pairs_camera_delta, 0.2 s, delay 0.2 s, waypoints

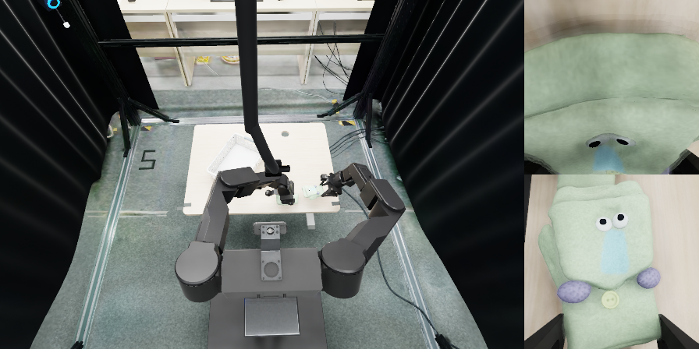R 304 80 1377, -61 42 67, -1 -85 53, 57. L 147 121 1393, 35 50 79, 1 -85 53, 63. Camera 1279, 0 -52 -85

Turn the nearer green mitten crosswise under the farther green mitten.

R: position x=+0 y=+0 z=+0 rotation rx=+0.1 ry=+0.3 rz=-0.1 grip=-17 | L: position x=-2 y=-9 z=+0 rotation rx=+0.5 ry=-0.3 rz=-1.2 grip=-22
